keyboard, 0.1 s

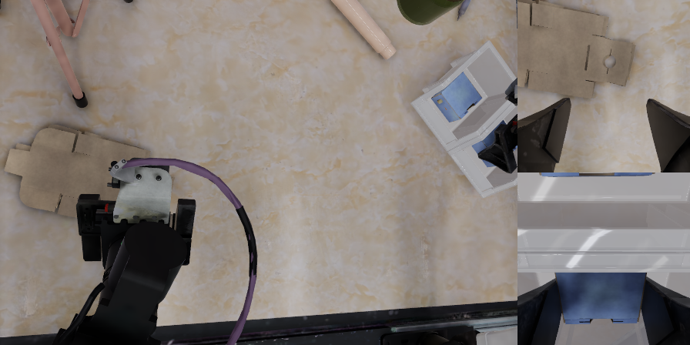R 657 673 108, -25 93 27, 76 1 65, 72. L -27 584 -32, 3 78 63, 100 0 -4, 80. Camera 703, 24 97 6, 97 -24 0

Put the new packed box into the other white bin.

R> x11
